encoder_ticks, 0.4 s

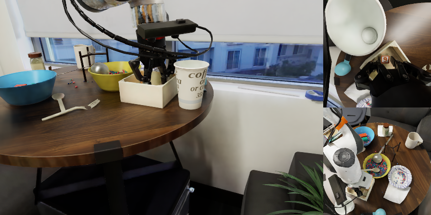R joints 19 12 -24 -125 -1 138 -75, 560 -61 34, 2 -9 -100, -95 32 -5, 43. Camera 153 -481 245, 64 64 -42, 70 -72 -2
2266,2179,1775,626,2035,3623,1195,43

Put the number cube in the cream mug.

2266,2179,1775,625,2035,3623,1195,2
